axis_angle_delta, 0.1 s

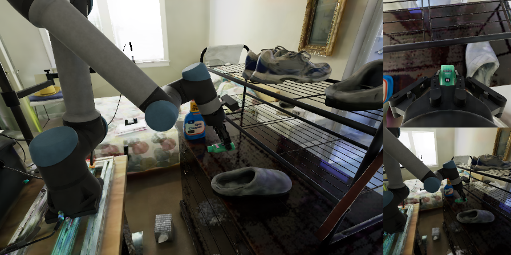R 531 -2 111, 39 -2 -92, -6 -100 0, 36. Camera 268 -540 473, 22 87 -45, 97 -26 -3

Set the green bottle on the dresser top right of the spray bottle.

position: 1.3 1.0 -5.9; rotation: 0.31 0.27 -0.91 0.2; gripper: 0.0
